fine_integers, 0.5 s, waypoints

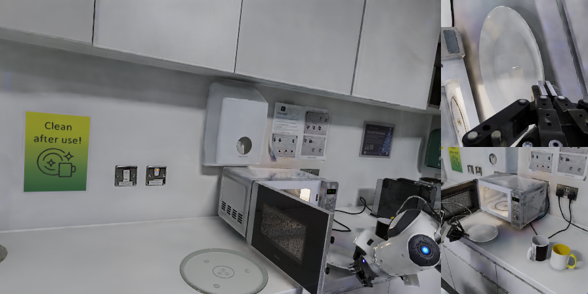R 397 113 25, 71 -39 -59, -51 29 -81, 3. Camera -121 975 474, 86 -50 -10, -49 -87 11
39683,11300,2540,-12380,21159,-10742,258

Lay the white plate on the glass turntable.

40065,11223,6612,-12426,21140,-10778,0
